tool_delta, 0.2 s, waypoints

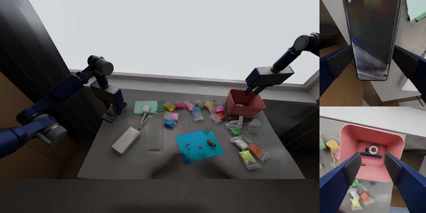R 508 491 535, 3 97 23, 100 -4 5, 46. L -264 587 490, 0 100 0, 89 0 -45, 77. Base. Head 0 49. Camera 646, 0 75 66, 100 0 0

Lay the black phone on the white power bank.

R500500500500500500499 L500501499500500499487 B500500500 E500499
